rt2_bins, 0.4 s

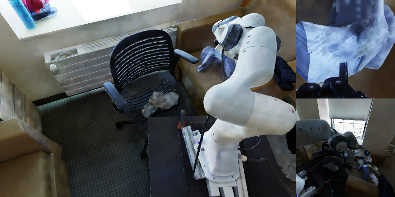R 770 -258 168, 50 10 -86, 44 83 35, 62. Camera -266 313 1147, 54 -3 -84, -6 -100 0

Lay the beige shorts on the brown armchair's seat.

0 100 152 215 122 148 111 0
